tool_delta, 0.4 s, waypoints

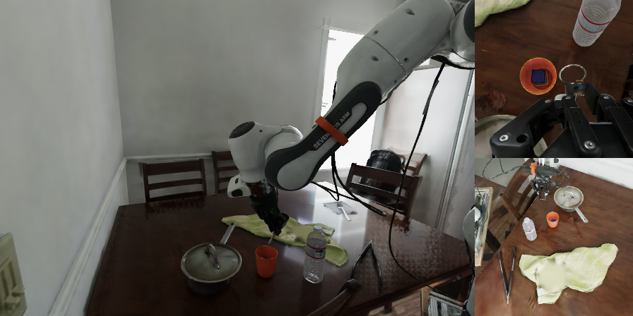R 124 360 638, 33 90 28, 60 3 -80, 17. Camera 572, 1 22 98, 100 -3 0

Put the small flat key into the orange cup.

R470453512497513500483
